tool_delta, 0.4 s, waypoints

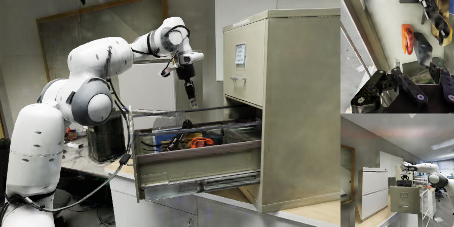R 89 190 930, 21 98 -2, 10 0 100, 56. Camera 634, -1 23 97, 100 6 0

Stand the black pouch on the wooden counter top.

R488519536498495492501
